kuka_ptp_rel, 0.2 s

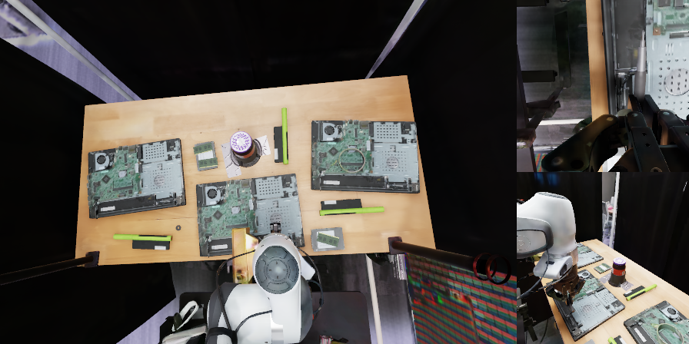R joints 18 -9 -10 -166 -2 159 90, 340 55 101, 0 1 -100, 99 16 0, 10. Camera 424 58 861, 16 10 -98, 13 -99 -8

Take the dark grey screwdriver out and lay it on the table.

PTP_REL {A1 -2.32, A2 0.54, A3 -2.14, A4 0.53, A5 -0.99, A6 0.28, A7 -2.56}
GRIP(0.0)
